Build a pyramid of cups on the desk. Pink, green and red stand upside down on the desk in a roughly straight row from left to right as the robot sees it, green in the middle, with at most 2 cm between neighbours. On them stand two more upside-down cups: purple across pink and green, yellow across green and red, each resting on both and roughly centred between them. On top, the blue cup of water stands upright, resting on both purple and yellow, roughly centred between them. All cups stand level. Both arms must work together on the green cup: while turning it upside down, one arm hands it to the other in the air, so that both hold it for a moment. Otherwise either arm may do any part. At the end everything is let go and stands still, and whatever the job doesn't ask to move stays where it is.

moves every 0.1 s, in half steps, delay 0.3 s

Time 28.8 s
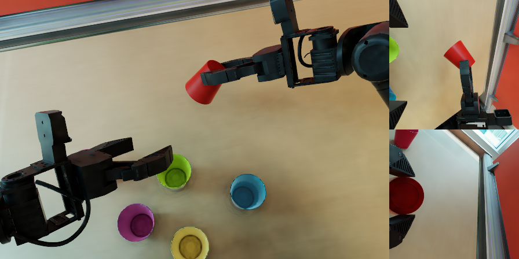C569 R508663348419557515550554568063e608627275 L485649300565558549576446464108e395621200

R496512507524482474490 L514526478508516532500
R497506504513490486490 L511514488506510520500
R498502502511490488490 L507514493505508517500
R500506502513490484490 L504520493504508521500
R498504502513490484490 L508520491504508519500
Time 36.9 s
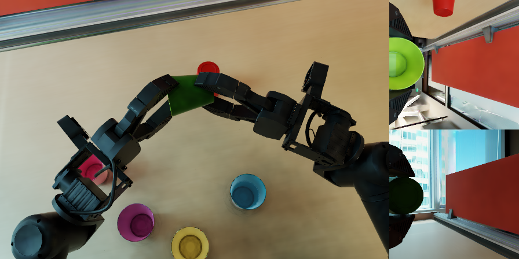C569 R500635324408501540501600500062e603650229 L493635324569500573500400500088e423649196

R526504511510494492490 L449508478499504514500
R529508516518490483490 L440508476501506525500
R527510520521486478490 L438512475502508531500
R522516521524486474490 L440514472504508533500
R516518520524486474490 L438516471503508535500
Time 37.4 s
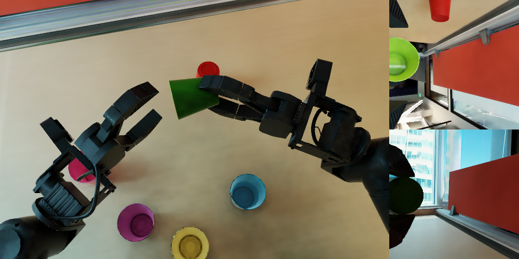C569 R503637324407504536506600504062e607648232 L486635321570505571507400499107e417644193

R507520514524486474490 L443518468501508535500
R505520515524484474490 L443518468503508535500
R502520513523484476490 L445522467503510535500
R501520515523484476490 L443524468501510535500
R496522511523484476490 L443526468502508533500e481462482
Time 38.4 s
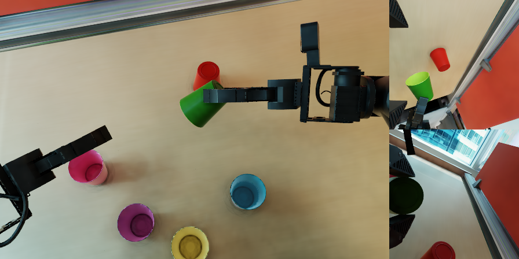C569 R507652329410539518543577548062e615636256 L458645305566544560562422489107e396620185

R493510505524482474490 L466526475502510533500
R491508504523482476490 L468526477504510533500
R491506504523482476490 L475526481504510533500
R491506502521484478490 L481526484502508531500
R493498503513490486490 L490516490500506520500
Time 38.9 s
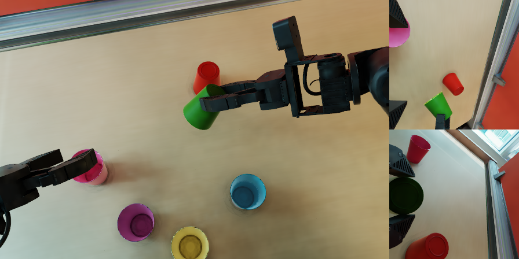C569 R507659330420558515551553568062e614631266 L447653298554562557582445481107e395615182

R494498501513490486490 L492514490500506520500
R495502503518488483490 L489518492501506525500
R492498500515488487490 L493514493502506519500
R492496498513488488490e501472527 L495512493500506518500
R494498501515488485490e500468529 L495514495502506523500
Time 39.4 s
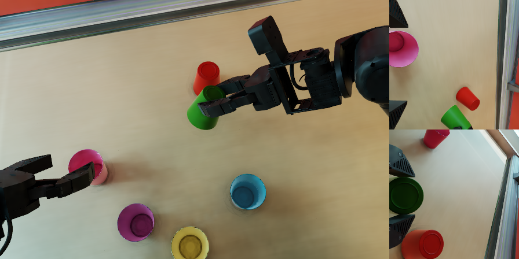C569 R507662331430570516551533580062e612627272 L443658295542572555591466475107e393613182

R497500504516488483490 L497514495502508523500
R496498501518486481490 L501514494501508525500
R494498501521484478490 L499514496502510531500
R492494500516488481490e487466532 L502510498501508525500
R490492500513490488490e497464526 L502506498501506516500
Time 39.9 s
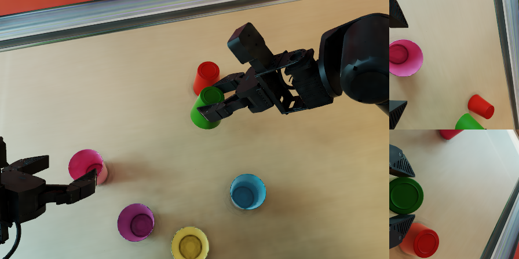C569 R507664331440577519546514588062e610621278 L441662294530578554594485470107e392610184

R497494505507496495490 L502504498498502508500
R498494502
R496494499
R496494501
R496494501
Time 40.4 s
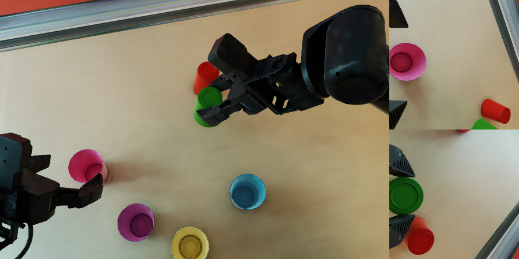C569 R506664331448582523540500592062e608616283 L441663294520582554594500466107e389604188

R496494501
R496494501
R498496502
hold
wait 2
R489500506 L499510504
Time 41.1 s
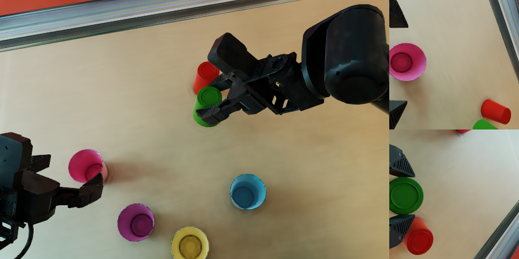C569 R506664331447582523540500592062e608616284 L441663294520582554594500466107e389603189

R479500512 L500518508
R461502523 L504538513
R449502533e455480534 L505550517
R441502539e450472537 L506554513
R448504545 L504550511
R452510548 L501540504e499508516
R455516550 L502532502e509548498
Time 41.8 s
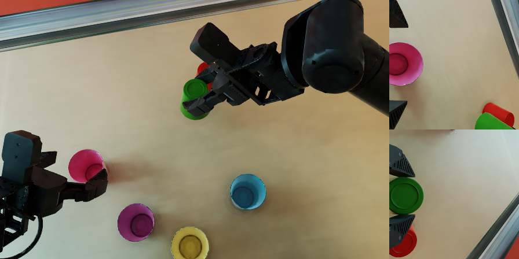C569 R497663336447581523540500592062e600615288 L442671298520582554594500466107e387600192

R468532549 L507512507500502498460
R477546542 L503504505502502500460
R491558527 L500502500500500500462
R499560514 L502502498500500500478
R505550505 L502500500500500500489
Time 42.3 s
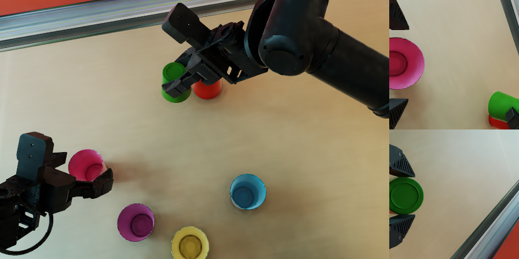C569 R486667349447581523540500592062e589611293 L442678299520582554594500465095e387600196

R506542499 L502500500500500500488
R503526496 L502490500500500500488
R503518496 L502478500
R501512496 L507452505501498494490
R501508496 L515434509500498488490
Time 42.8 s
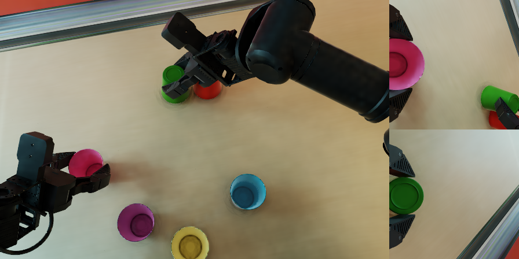C569 R486677353447581524540500592062e587613293 L442678300520582554594500466077e387600196

R501508496 L511452508502498492490e498488500
R503506496498500500515 L520456512500496488490e503520496
R503506496498500500515 L534448515498494477490
R502504498500500498512 L522450521502494482490
R502494498500500498505 L527458520500494480490
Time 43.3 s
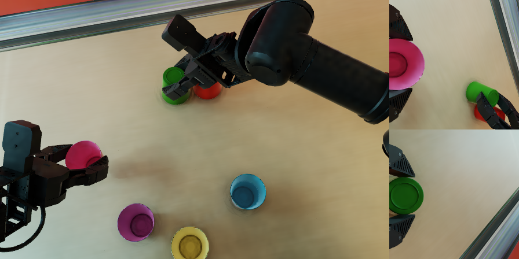C569 R485678352447581523540500592063e587613293 L445667300525581553594493467077e385593197

R500482498 L540454522497492473490
R500454500496502507500 L543452529500492469490
R504432501491506513500 L546458527500492469490
R516424501486512520515 L546464525498490469490e514556513
R517422497483516525515e531514486 L547466528498490469490
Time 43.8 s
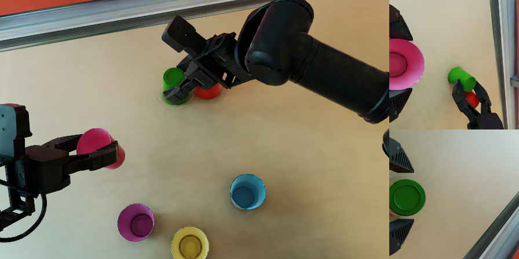C569 R486677351447582522540501592076e587613293 L454655305539575554592472473077e386598198

R526432493480518527511e539524477 L548468526498492469490
R528436483478518528500 L548470526500492469490
R536442483478518528500 L546474525498492469490
R538444481478516526500 L549478522498492469490
R539454479478518526500 L546478523498490469490
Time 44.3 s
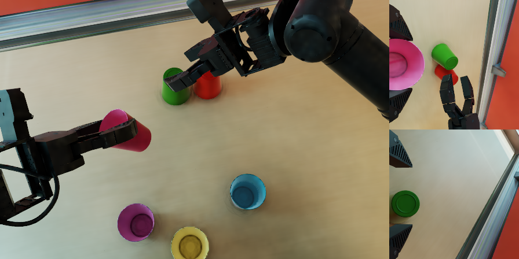C569 R489660348434573517547523585090e594615290 L467646311554563557582447481077e390611202

R537456479480518527500 L547480522498492469490
R538466475478518526500 L543484519496492469490
R536468474478516526500 L541486518496492467490
R536474473478516526500 L538488516498492467490
R536476473479518524500 L536490513496492469490
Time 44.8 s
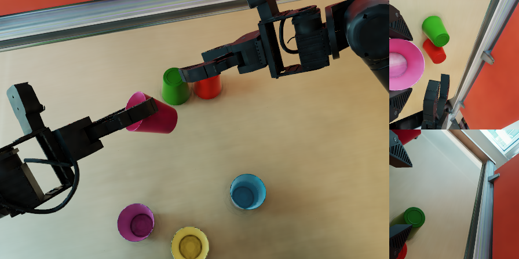C569 R497647342420558514550551570090e606620281 L478640317564547560566426488077e396623204

R533480470479518524500 L532492513496492469490
R527482467478516526500e532532433 L530492512498492469490
R521486465478516526500e524534431 L526496511496492469490
R517486467476516526500 L525496509496492467490
R505490466476516526500 L519498508498492467490e549542481
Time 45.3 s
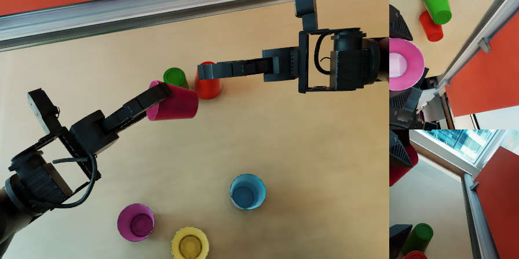C569 R504639335410540517543575551090e618626267 L487636322570529565542410494077e405635203

R498494471478516526500 L517500505496492469490
R487498473478516526500 L511498506496490469490
R485498481478516526500 L509496504498492469490
R489498486485508515500 L508502500498496481490
R489498492487508516500 L504504501498498489490
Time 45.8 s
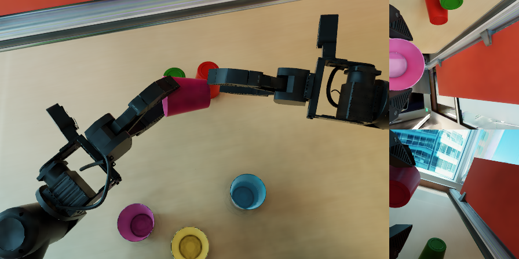C569 R506636328406522525529591529090e621634251 L492635324571510570515401498077e415644200

R489494496486512520500 L502498502500498492490
R489500492486510518500 L502500502500498492490
R491498494484510519500
R490494498481514525500
R489498496484512519500
